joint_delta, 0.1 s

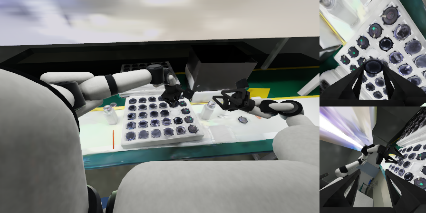R joints 16 53 27 -118 95 66 -58, 429 -194 254, 24 94 23, 50 8 -86, 62. L joints -56 31 -62 -101 -15 21 -71, 505 -21 140, 2 -25 -97, -83 54 -16, 47. Torso joints 594. Base. Camera 64 61 568, 69 0 -72, -1 -100 0

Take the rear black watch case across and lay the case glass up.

R500500500500500500499501 L470409458586438518439494 B500500500
